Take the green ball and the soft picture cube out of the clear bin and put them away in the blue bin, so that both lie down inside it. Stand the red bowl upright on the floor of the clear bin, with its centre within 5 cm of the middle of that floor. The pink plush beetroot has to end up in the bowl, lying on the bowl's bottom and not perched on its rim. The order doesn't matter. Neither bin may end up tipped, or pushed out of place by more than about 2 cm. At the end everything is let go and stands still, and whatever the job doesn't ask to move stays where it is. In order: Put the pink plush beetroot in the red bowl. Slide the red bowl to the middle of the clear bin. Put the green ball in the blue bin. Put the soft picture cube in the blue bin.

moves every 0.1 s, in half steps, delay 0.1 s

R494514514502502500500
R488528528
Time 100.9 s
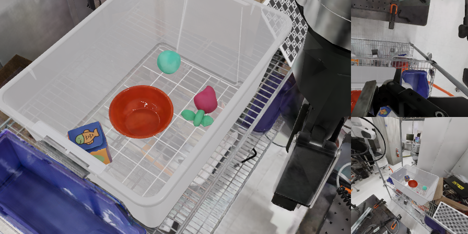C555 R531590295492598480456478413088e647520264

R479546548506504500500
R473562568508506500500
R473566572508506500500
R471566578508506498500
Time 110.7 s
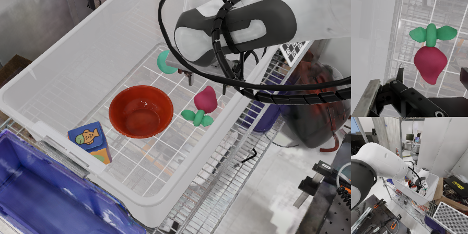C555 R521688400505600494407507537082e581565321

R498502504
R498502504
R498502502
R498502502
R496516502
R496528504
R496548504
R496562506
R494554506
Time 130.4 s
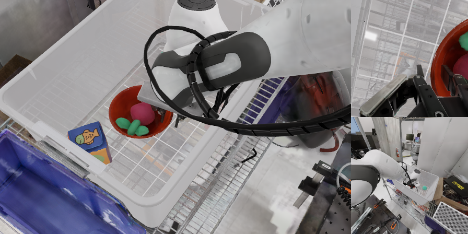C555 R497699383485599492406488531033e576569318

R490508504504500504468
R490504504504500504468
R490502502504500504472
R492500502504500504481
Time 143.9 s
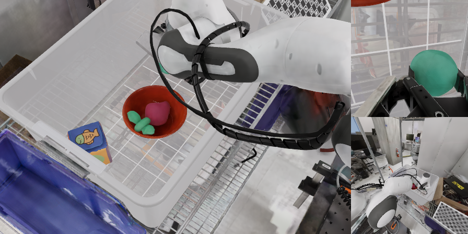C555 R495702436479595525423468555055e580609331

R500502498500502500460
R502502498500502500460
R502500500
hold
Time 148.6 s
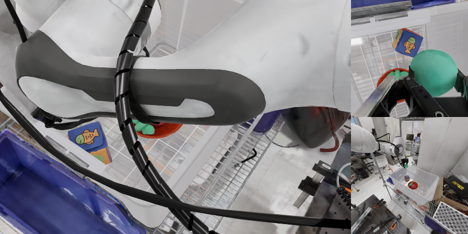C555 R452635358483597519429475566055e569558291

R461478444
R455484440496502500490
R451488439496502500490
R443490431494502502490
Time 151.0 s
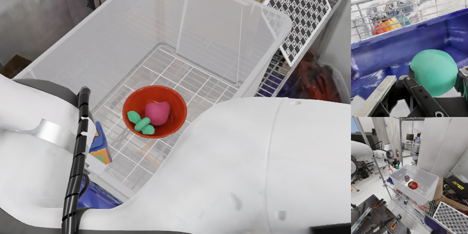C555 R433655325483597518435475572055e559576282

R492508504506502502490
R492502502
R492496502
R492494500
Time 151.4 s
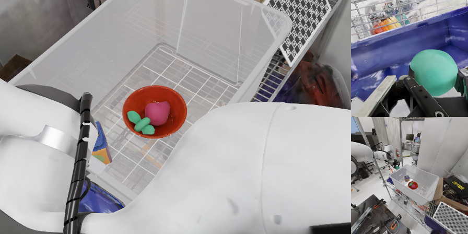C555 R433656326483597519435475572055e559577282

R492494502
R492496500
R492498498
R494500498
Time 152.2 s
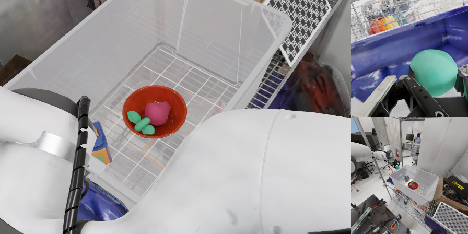C555 R433656326483596522436473572054e559577280

R496498498
hold
hold
hold
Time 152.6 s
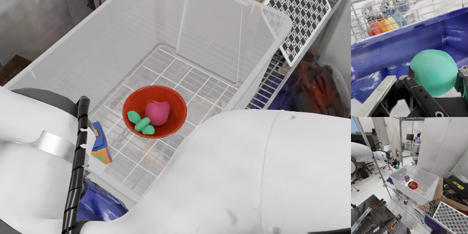C555 R432656326482596521436472572054e558577281

hold
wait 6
R506518502498502500490
R508536504498504500490
R510564508498506500490
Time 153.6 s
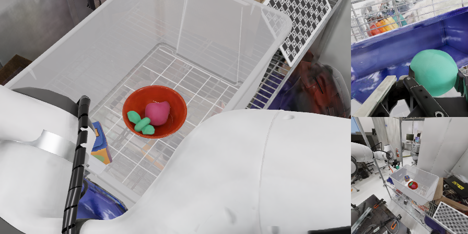C555 R432657326483596521436473572054e558579281

R510586510498508500490
R508578508498508502490
R504582504498506502490
R500584500
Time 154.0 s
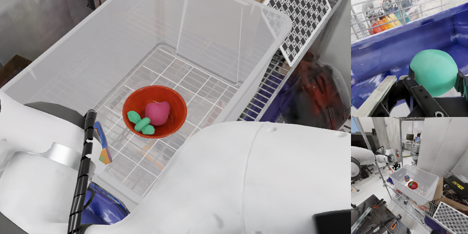C555 R434669328485597520438475574054e557583282

R498586498
R494590498
R490590498
R488572498500502506490
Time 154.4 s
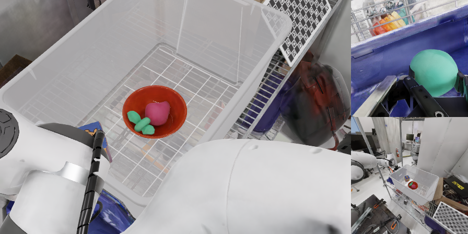C555 R435681327486597520438476575054e556588282

R486562500500502506490
R486552500500502506490
R486544500500502506490
R486536500500502506490
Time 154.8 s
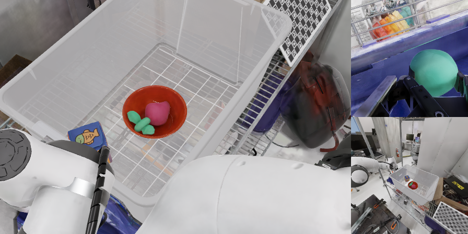C555 R436692327486597520438476575054e556596283

R486530498500502506490
R486524498500502506490
R486520498500502506490
R486520498500500506490
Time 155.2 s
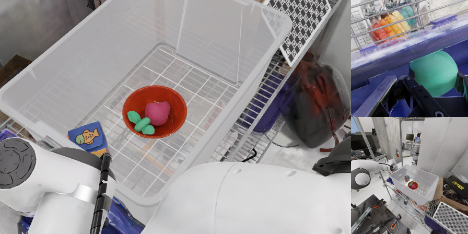C555 R435696327486597520438476575054e556600284

R488520500500500506490
R488516500500502506490
R490514500
R490510498
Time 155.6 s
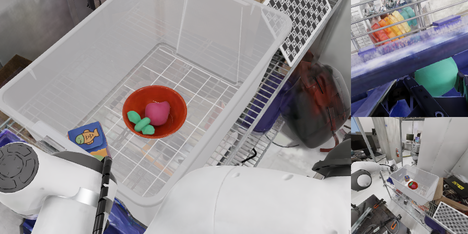C555 R435699327486597520438475575054e556603284

R490506498500502506522
R490504498500502506522
R490502498500502504522
R492500498500502504515
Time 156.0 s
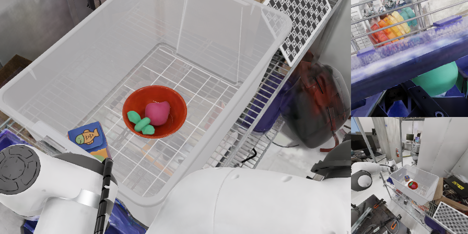C555 R435699327485597520438475575066e556604285

R492500498498500504506
R494502500
R496502500
hold
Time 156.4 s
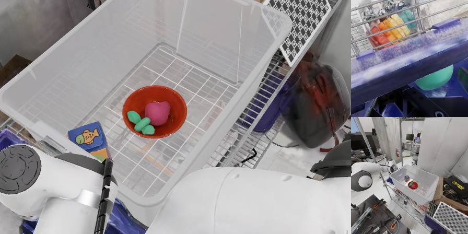C555 R434699327484597520439475575077e556604285

hold
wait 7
R500476502
R502454502
R502416502
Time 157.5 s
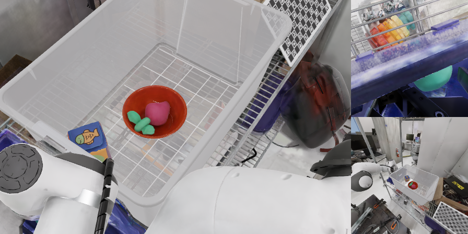C555 R433699327482596520439474575077e556603285

R506382500
R516356500
R526342496500502492500
R534340492498504490500
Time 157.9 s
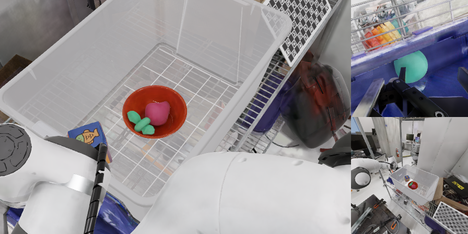C555 R428681328478595520440470574077e556595285

R534342488496508490500
R532348490492510490500
R528352494490514492500
R538362516484516494500
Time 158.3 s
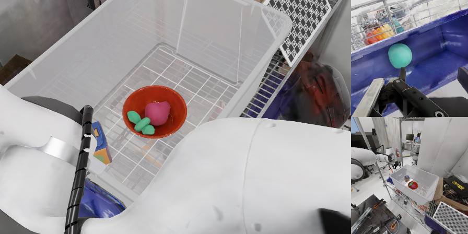C555 R428657328479596519441472576077e558583284

R544368536480518498500
R557402555476514498512
R567432563474512496512
R575460561472506496509
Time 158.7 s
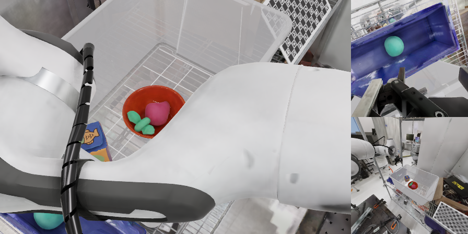C555 R432641335478596515447475581084e560576287

R579484557472504494500
R581498551470502494500
R581502547470502496500
R564500523476500496500
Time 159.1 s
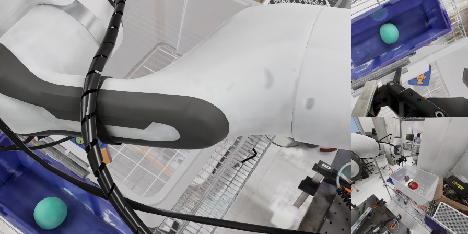C555 R440638350478597506449484585088e564571295

R560512521476500498500
R558526519476502498500
R560538527474504498500
R552556529474506500500
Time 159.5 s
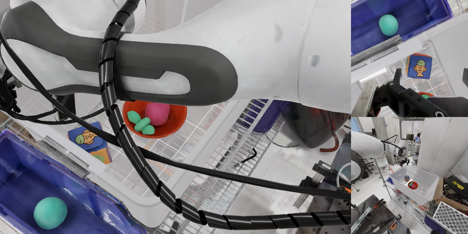C555 R447642357478598498450490586088e566570300

R542568528476506504500
R530580522478506506500
R514592514482508506500
R504598506484508506500
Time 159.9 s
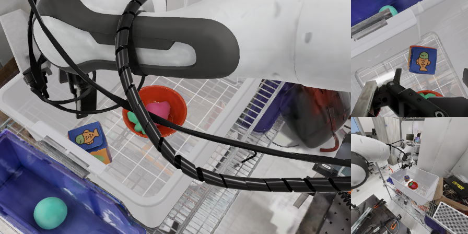C555 R452652364476597490453498588088e567572305

R496600504486508508500
R496570498490506506500
R494562500490506506500
R492552502492506506500
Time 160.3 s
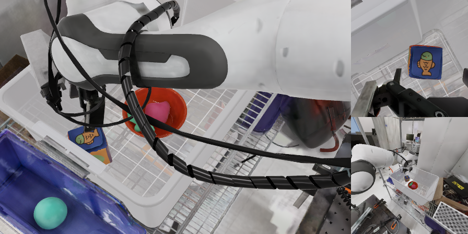C555 R452665365474596487456500590088e566578308

R490548502492506508500
R490546504492506508500
R492540504492504506500
R492532502494504506500
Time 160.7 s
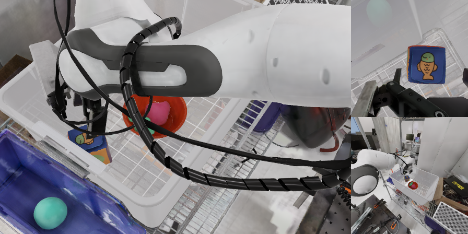C555 R452673365472595485458502591088e566582309

R490526502494504506500
R490520500494504504500
R492518500494502504500
R492518500494502504500
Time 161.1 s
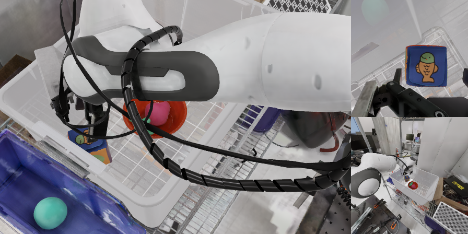C555 R451677366471594485459502591088e566585310

R492518500494504504500
R494516498494504504500
R494512498496502504500
R494506496
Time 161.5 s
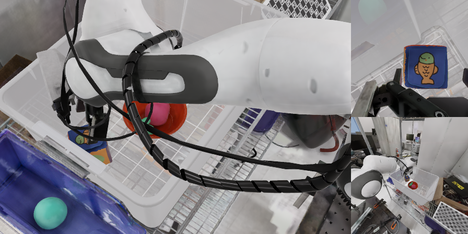C555 R451680366470594484460503592088e566588311

R494500496
R494498496
R496498496
R496500496
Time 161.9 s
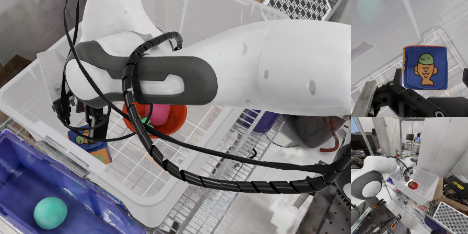C555 R450680366469594484460503592088e566588311

hold
hold
hold
hold
